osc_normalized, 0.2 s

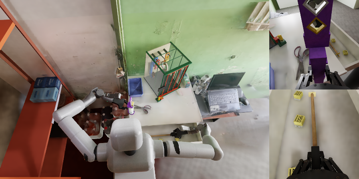R 184 -373 -96, -2 84 -54, 100 3 0, 18. L 375 22 148, -27 -87 -42, -95 30 0, 30. Camera -133 -25 1241, 52 -1 -85, -5 -100 -1

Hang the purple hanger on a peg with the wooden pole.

[0.002, 0.000, 0.006, 0.000, 0.000, 0.000, 1.00, 0.000, 0.000, 0.000, 0.000, 0.000, 0.000, 1.00]
